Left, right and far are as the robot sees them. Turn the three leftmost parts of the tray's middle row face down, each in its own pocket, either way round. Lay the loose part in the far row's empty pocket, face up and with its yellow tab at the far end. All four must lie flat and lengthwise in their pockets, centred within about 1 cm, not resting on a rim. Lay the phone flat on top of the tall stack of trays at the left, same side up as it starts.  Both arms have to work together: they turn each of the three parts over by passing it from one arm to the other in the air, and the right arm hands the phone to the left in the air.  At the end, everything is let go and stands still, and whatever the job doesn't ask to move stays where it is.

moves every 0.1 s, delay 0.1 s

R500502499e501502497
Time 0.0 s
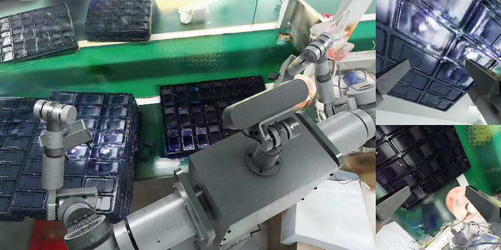C559 R591754445486595528541480589080e646746406 L395753365500600503590498544080e395732308

R497508494498498502500e500508489
R498516490497496504500e502514476
R501525487496495505500e505519464
R506532483495495505500e508522454
R512537479494496505500e510521445
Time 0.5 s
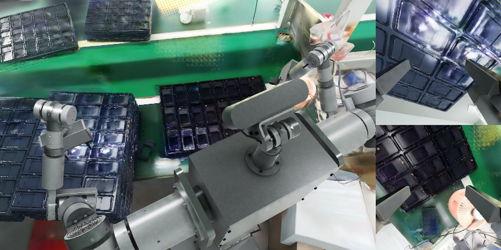C559 R593763442478595524536485592080e649752392 L395753365500600503590498544080e395732308

R520542477495497504500e512519437
R530544475496498502500e515515431
R541545472495500501500e516508428
R550545470496501499500e517502427
R556542468497502496500e517496429
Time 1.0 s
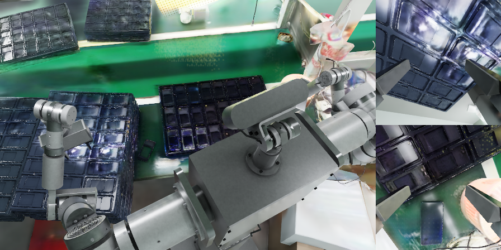C559 R612784432475595520532489594080e657757360 L395753365500600503590498544080e395732308

R559537465497503494500e515491435
R558531465497502494500e513487443
R551524468497501494500e511487454
R540517474497502495500e507489466
R522509483498501497500e503493480
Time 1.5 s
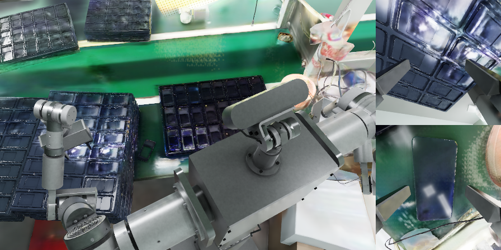C559 R641798419487598518533487593080e664753334 L395753365500600503590498544080e395732308

R506504491e500497492
R498501496
R496500498
R496500498
R496501498
R496501499
R498500499
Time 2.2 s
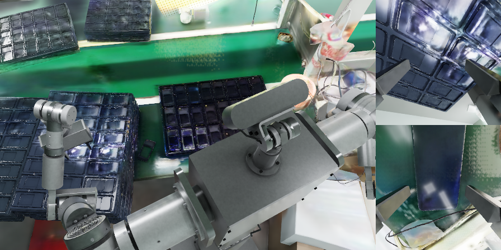C559 R643799417488598517534488593080e665751330 L395753365500600503590498544080e395732308

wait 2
R498504502
R496508503
R497509501
R500509499
R502505502
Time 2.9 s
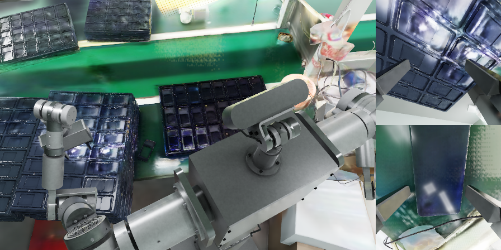C559 R642803417488598517534488593080e664752331 L395753365500600503590498544080e395732308

R502501506498500501500
R501502505495500502500e510501519
R501504504493500503500e510501522
R501503502494500502500
R500503499496500501500
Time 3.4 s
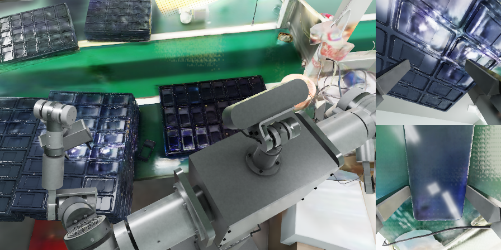C559 R643805418485598508534498594080e666752336 L395753365500600503590498544080e395732308

R499501499498500501484
R500500500499500500484
R500500500500500500488
R500500501501500500489
R501500500500500500489
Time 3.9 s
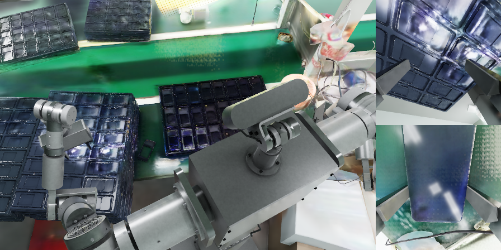C559 R643805418484599506535500594077e666753338 L395753365500600503590498544080e395732308

hold
hold
R500496499502500505490
R500492498504500511490
R500491497504501513490
R498491497504501513490
